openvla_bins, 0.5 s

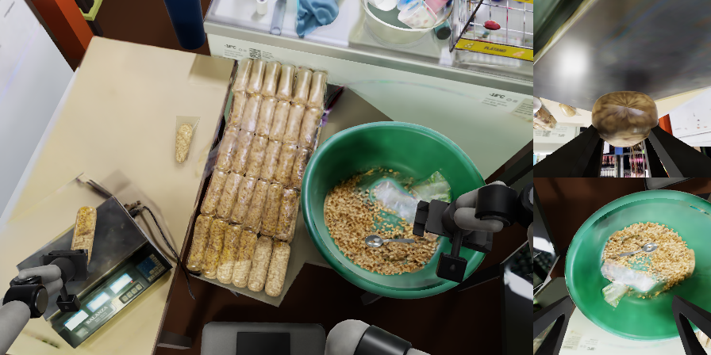R 354 118 838, 9 42 90, -95 -24 21, 89. L -469 192 1051, -1 -21 98, -100 5 0, 32. Camera 1216, -2 -40 -92

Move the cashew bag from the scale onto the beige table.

128 128 128 128 128 128 253 129 123 127 129 127 128 50
